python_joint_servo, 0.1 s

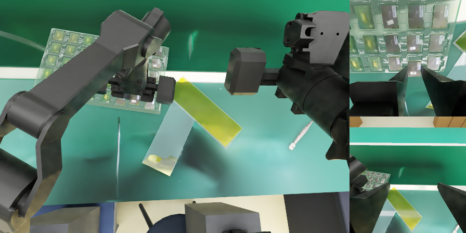R joints 2 70 74 -45 0 1, 350 -219 273, 76 2 -65, 2 -100 -1, 85. L joints -30 128 106 -71 1 -22, 362 14 37, -4 1 -100, -15 -99 -1, 21. Camera 156 -14 590, 27 -13 -95, -3 -99 12
right.servo_j([0.027, 1.216, 1.291, -0.783, 0.001, 0.014])
right.gripper.move(0.085)
left.servo_j([-0.531, 2.234, 1.857, -1.236, 0.009, -0.377])
left.gripper.move(0.021)

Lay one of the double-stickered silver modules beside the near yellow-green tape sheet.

left.servo_j([-0.532, 2.238, 1.861, -1.232, 0.012, -0.377])
left.gripper.move(0.018)
